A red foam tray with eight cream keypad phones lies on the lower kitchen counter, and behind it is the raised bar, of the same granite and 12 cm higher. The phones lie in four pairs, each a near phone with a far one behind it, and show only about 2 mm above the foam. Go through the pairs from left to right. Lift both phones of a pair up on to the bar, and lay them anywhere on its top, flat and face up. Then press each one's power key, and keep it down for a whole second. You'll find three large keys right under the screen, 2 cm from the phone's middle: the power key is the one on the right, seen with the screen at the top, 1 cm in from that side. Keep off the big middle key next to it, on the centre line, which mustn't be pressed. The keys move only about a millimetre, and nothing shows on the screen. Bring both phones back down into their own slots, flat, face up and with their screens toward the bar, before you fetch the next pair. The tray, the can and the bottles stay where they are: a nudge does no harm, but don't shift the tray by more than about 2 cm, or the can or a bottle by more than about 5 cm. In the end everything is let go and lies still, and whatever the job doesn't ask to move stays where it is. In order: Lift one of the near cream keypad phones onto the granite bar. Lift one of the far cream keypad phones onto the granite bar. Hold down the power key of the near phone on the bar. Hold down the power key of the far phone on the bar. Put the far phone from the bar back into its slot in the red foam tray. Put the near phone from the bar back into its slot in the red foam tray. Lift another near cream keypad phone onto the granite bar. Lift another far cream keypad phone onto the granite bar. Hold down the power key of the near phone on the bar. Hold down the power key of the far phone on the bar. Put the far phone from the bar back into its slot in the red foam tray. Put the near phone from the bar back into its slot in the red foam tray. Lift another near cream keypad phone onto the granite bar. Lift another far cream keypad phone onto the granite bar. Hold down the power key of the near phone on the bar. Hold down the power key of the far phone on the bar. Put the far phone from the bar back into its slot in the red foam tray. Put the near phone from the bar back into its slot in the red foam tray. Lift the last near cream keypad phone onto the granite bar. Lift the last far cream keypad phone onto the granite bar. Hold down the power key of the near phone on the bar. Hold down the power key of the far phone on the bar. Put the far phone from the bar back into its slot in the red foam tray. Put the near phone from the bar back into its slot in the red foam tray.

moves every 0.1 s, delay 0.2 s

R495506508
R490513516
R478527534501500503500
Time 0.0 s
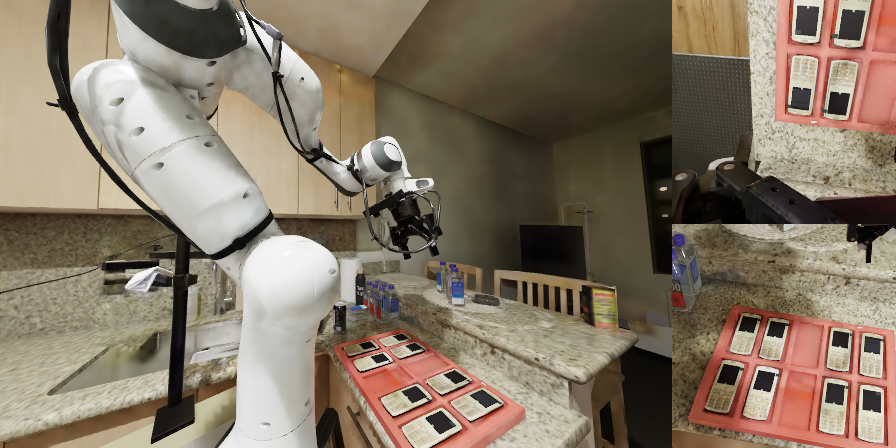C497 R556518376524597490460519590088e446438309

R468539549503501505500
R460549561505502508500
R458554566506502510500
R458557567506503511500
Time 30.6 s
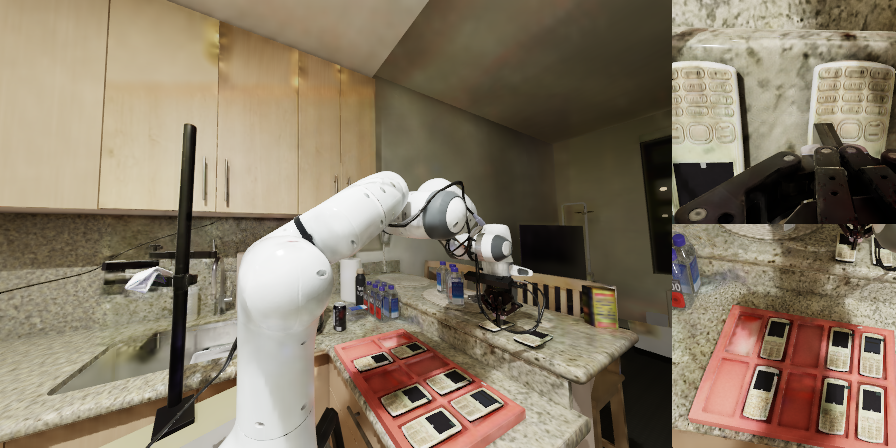C497 R643582421499600501459498591000e544488360

hold
hold
hold
hold
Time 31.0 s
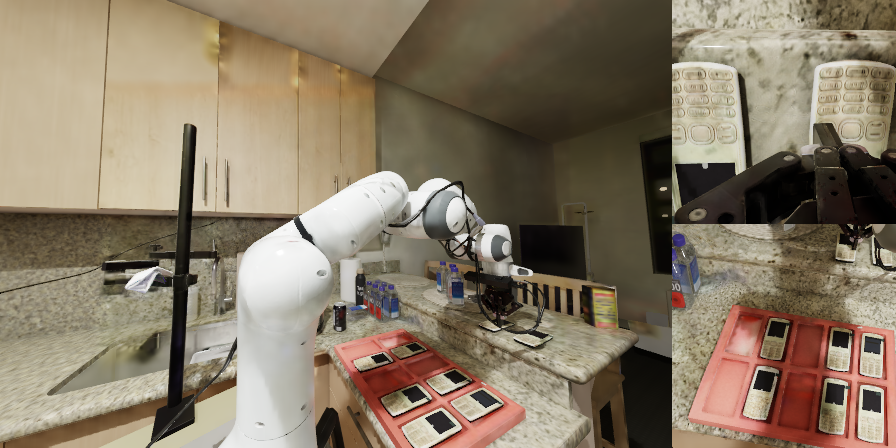C497 R644582421499600501459499591000e544488360

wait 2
R500502499
R500504499
R500505499
R500506499
R500507499
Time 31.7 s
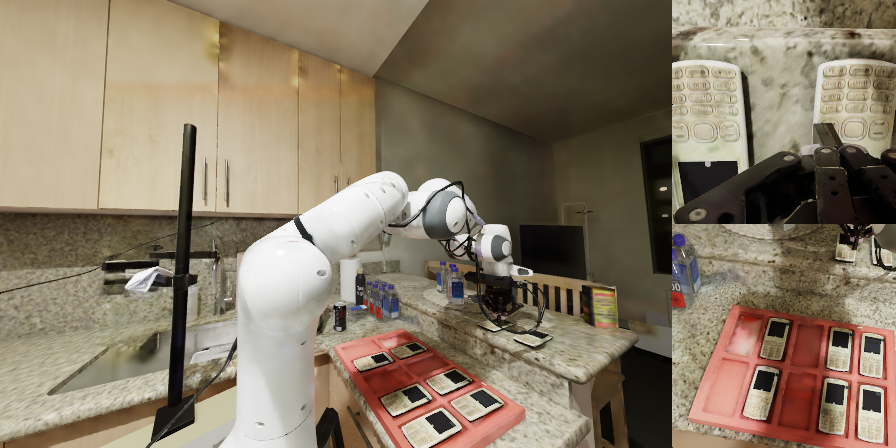C497 R644582421500600500459500591000e544488360

R499507500
R499507500
R499509500
R499515500
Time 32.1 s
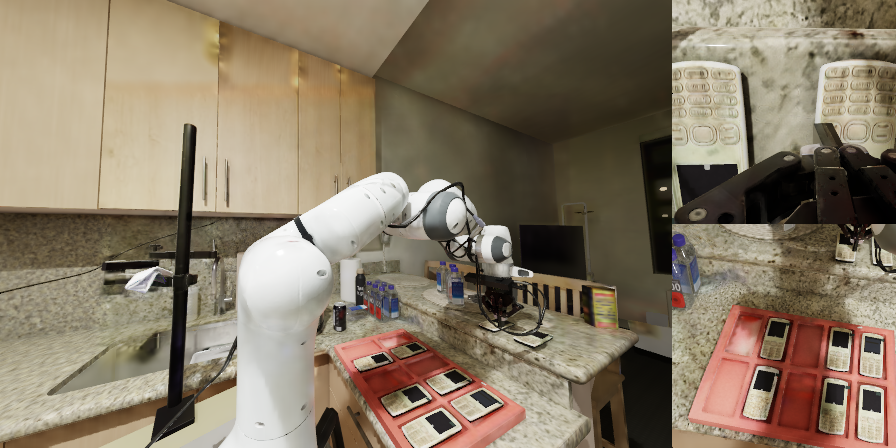C497 R644583421500600500459500591000e544488360

R499521500
R499528500
R499535500
R499535500
R499535500
R499535500
R499535500
R499535500
R499535500
R499535500
R499535500
R499535500
R499535500
R499535500
R499535500
R499515500
R499494500
R501484497
R502474494
R512473470500499500500
R520476447500497501500
R522487435500496503500
R519498433500496504500
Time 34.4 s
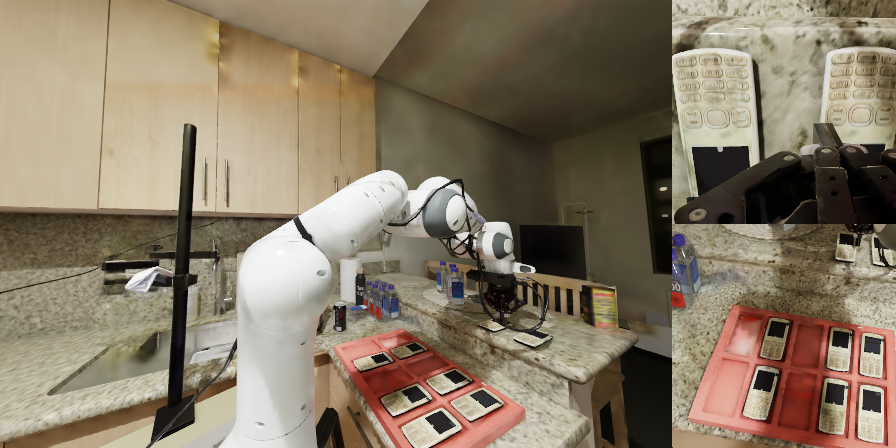C497 R647578418503600500460501591000e544487359

R509507451500496504500
R501512471501496504500
R495513490501497503500
R493513500501497502500
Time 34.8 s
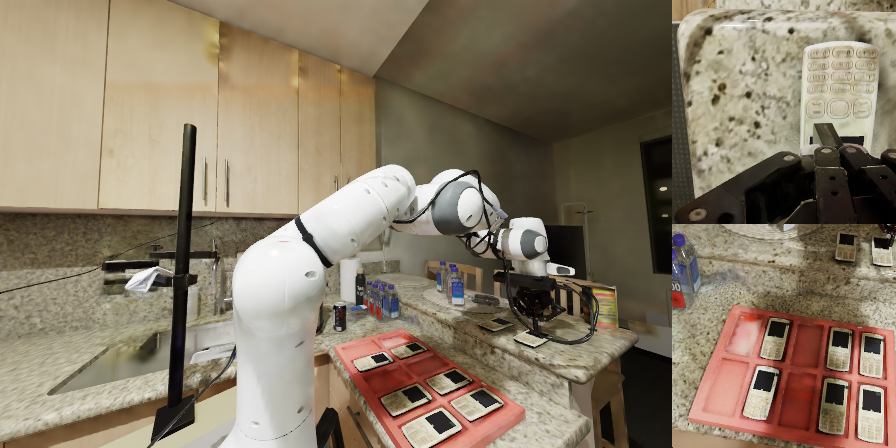C497 R656578400502600499459502591000e547486352

R494509503502497502500
R496505503502497502500
R497502502502497501500
R497501502502498501500
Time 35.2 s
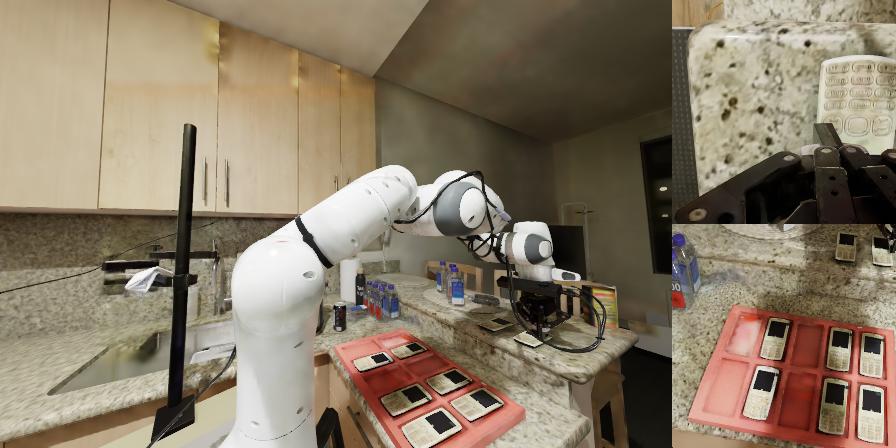C497 R655581398501600499458501591000e547487351

R497500502502498501500
R497501502502498501500
R497500502502498501500
R497500502
R498499501
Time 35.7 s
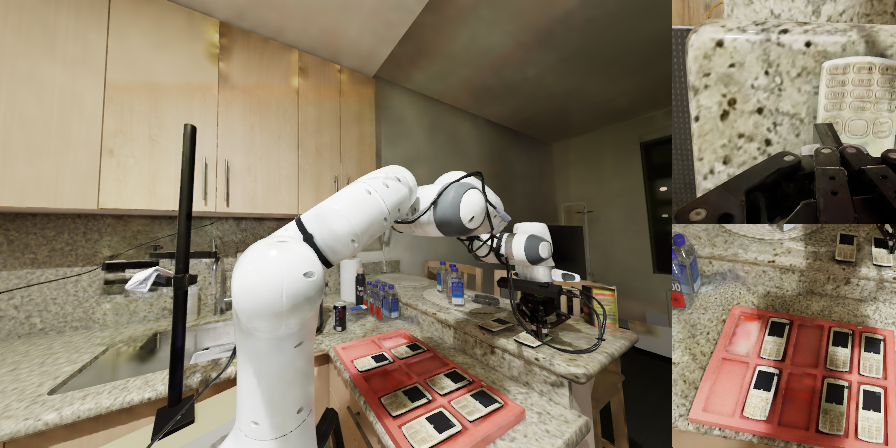C497 R655581398501600499457501590000e548487351

R498499500
R499498500
R499498500
R499498500
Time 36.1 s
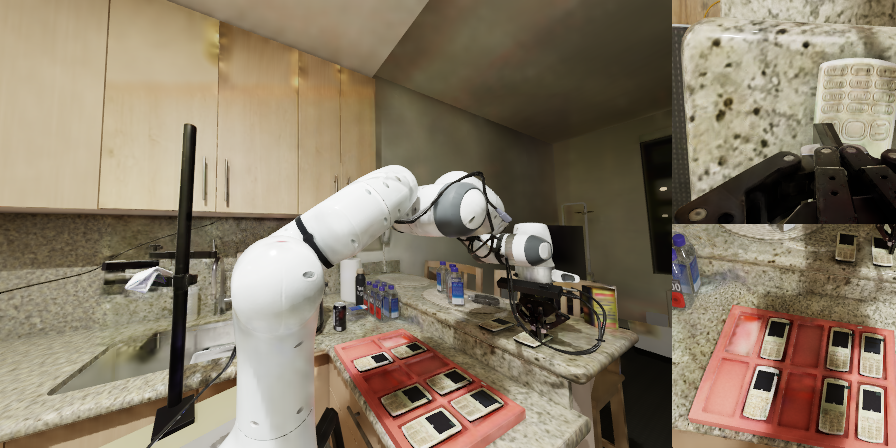C497 R654582398500600500456500590000e548487351

R499498500
R499498500
R499498500
hold
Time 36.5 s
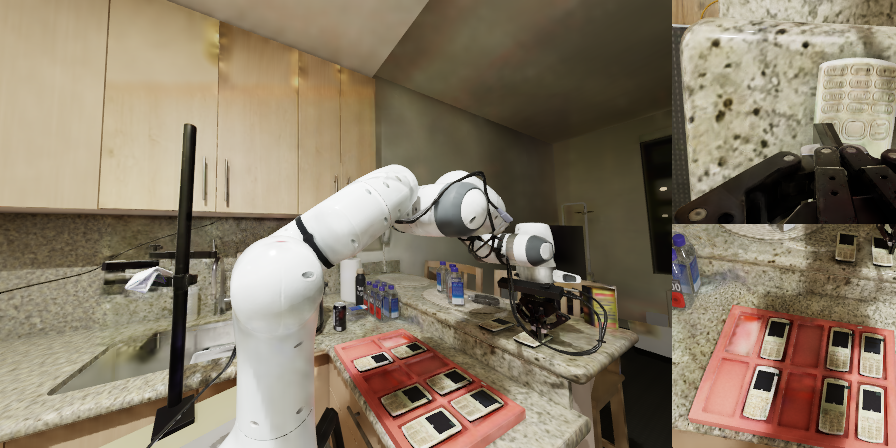C497 R654582398500600501456499590000e548487351

hold
hold
hold
hold
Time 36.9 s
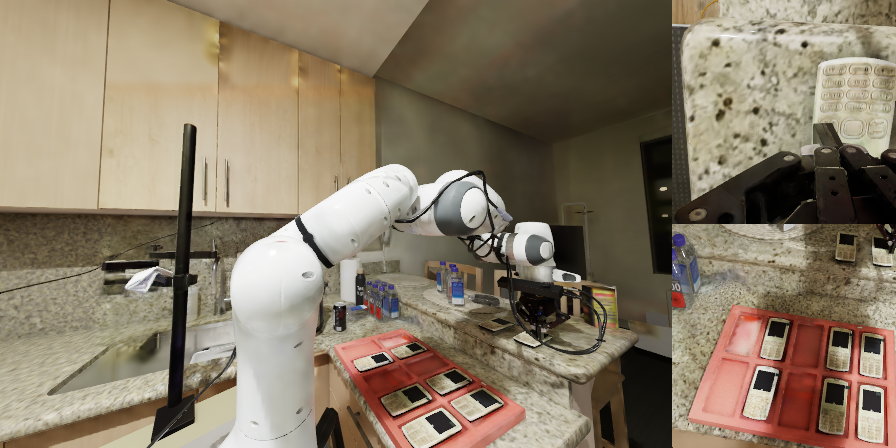C497 R654581398500600501456499590000e548486351

hold
R499502500
R499505500
R499506500
R500506500
R501506500
R502506501
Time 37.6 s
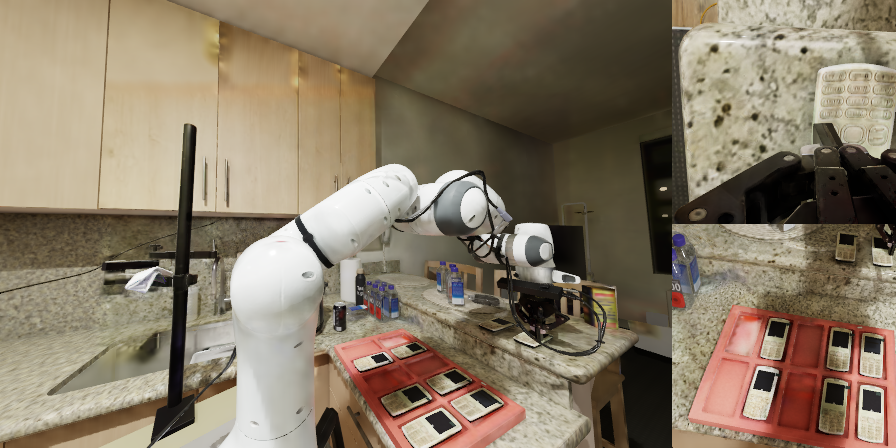C497 R654582398499600501456499590000e548486351

R502508501
R502509501
R502515500
R502521500
R502528500
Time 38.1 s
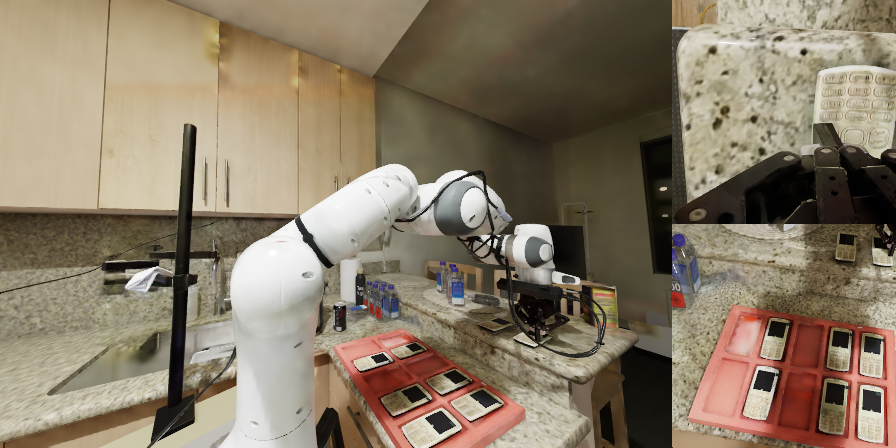C497 R653583398500600501456499590000e547486351

R502535500
R502535500
R502535500
R502535500
R502535500
R502535500
R502535500
R502535500
R502535500
R502535500
R502535500
R502535500
R502535500
R502515500
R502496500
R501489500
R500483499
R499483499500500500540
R497486499499500501540
R493492502499500501540
R490497507499500502540
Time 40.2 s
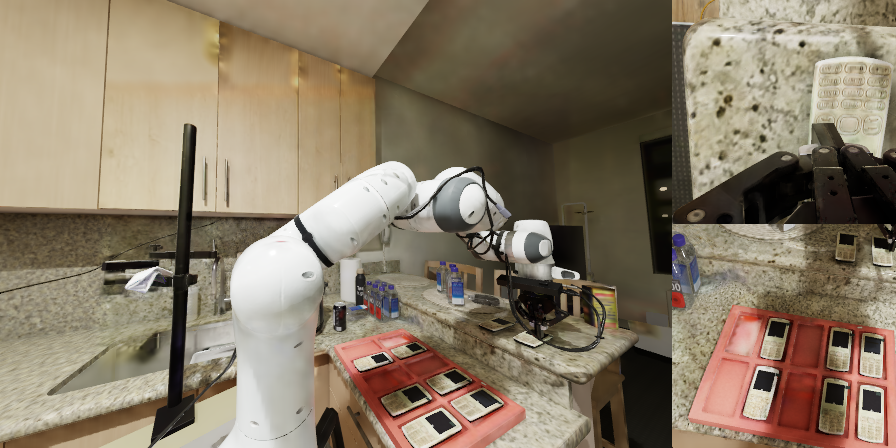C497 R654579399501600501456499590007e547484351

R488502511499500502540
R487505514499501501540
R490510510499501501540
R494513506499502500537
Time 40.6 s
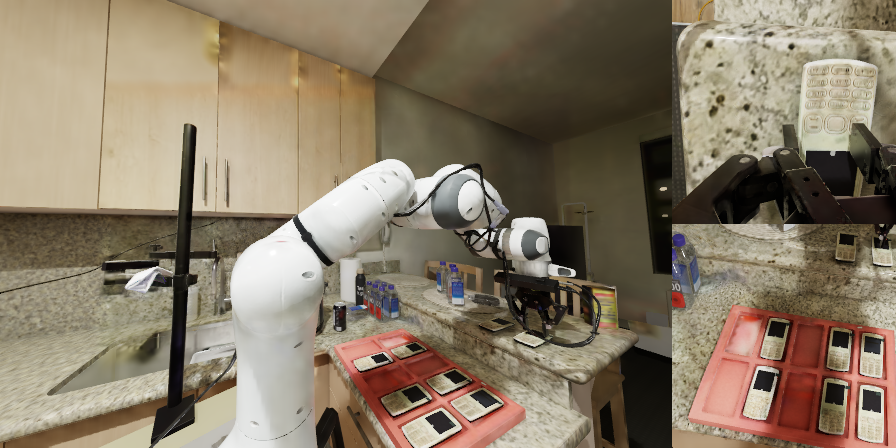C497 R653578400501600502455499589040e546483351

R498515503499502500527
R501517501499502499518
R503516502499502499508
R505516502
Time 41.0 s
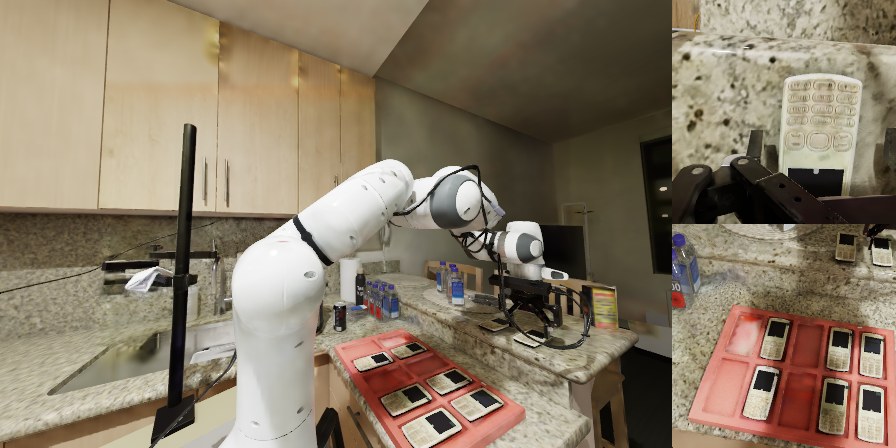C497 R650580402499600501454499589078e546483352

R506513502500503498500
R507510502500503498500
R506507502500502498500
R506506502
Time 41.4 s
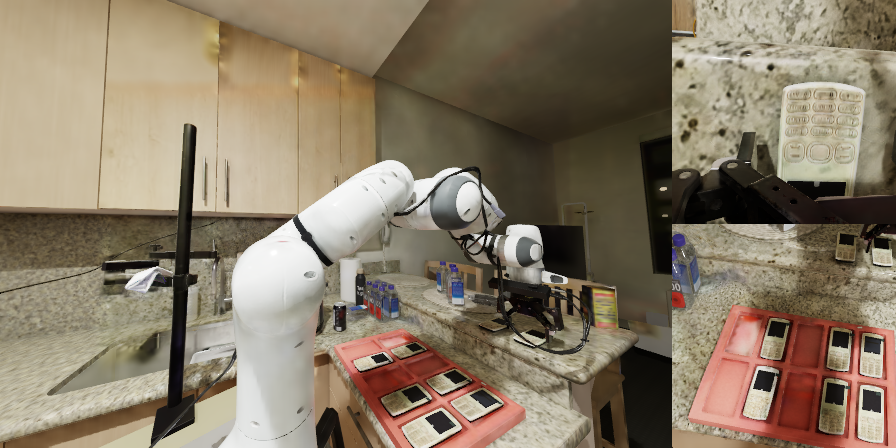C497 R649583402498600501454498589086e546483352

R506506502
R506505501
R506505501
R505504501
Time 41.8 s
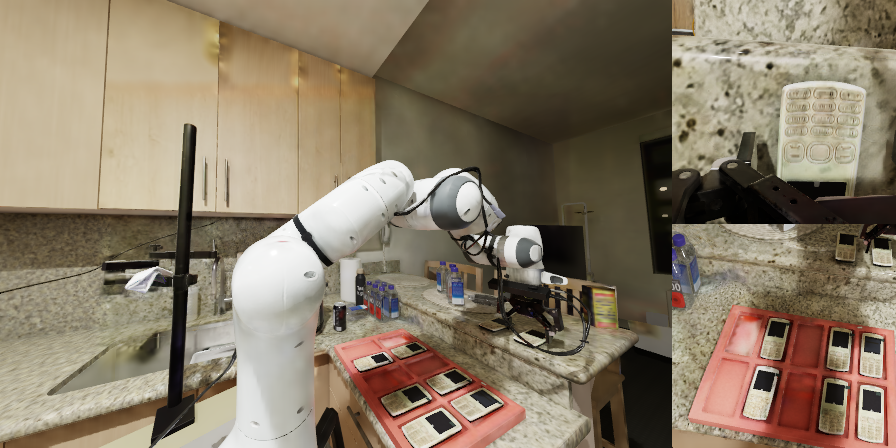C497 R649584402499600501454498589086e546483352

R504503501
R504501501
R504499501
R503499501
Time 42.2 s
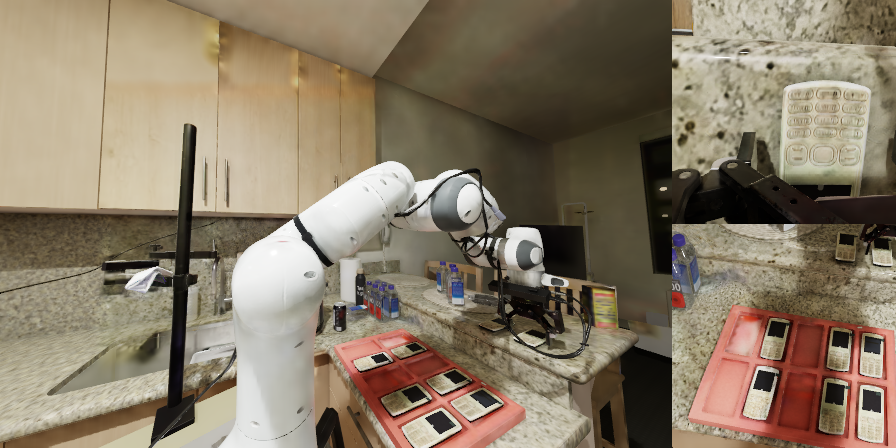C497 R649585402499600501456498590086e546484352

R502499501
hold
hold
hold
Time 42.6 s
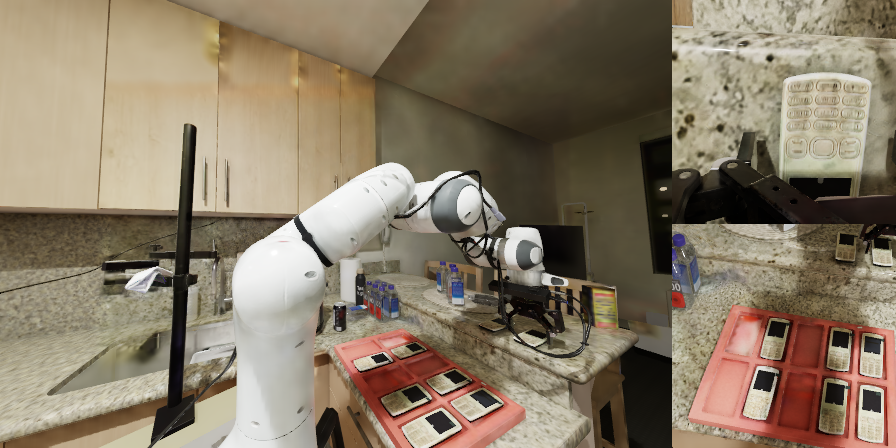C497 R651585403500600501456499590086e546485352

R499500498
R498499498
R498499499
R498499499
R498499499
hold
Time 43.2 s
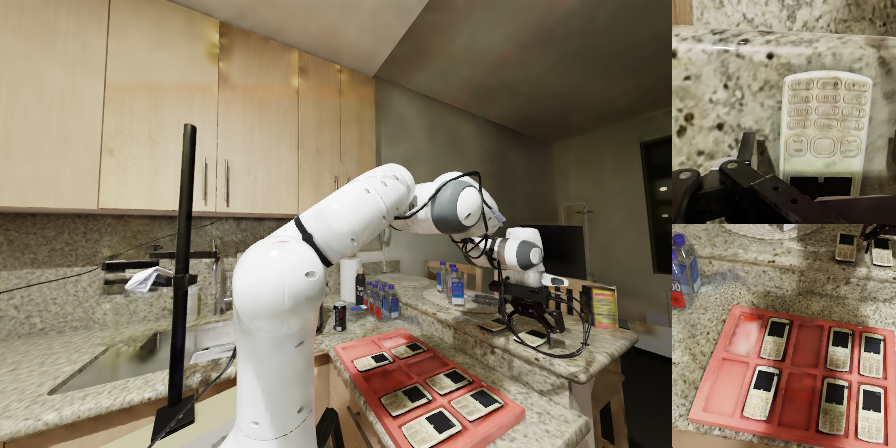C497 R651585403500600501456499590086e547485352

hold
hold
R500499500499500500460
R500499500499500500460
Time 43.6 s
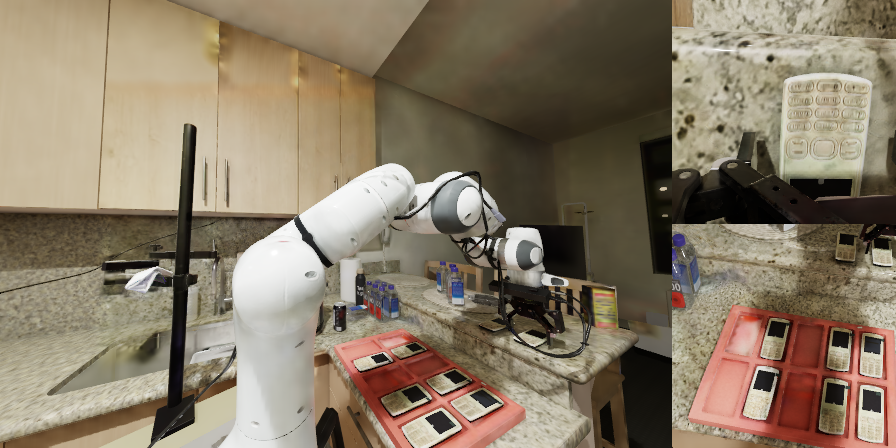C497 R650585403500600501456499590086e547485352

R500500500500500500460
R500500500500500500467
R500501499500500500477
R500501499500500500485
